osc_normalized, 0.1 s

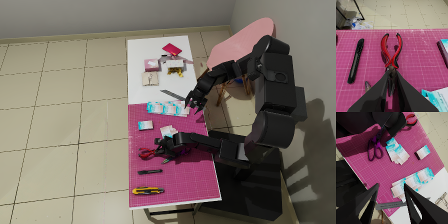R 312 -37 143, 30 39 -87, 93 -30 19, 57. L 444 186 30, 68 20 -70, 27 -96 0, 18. Camera 294 668 1223, 11 -52 -85, -98 -20 0

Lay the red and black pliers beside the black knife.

[-0.027, 0.019, -0.013, -0.003, 0.053, -0.047, -0.17, -0.002, 0.002, -0.019, -0.007, -0.002, 0.013, 1.00]
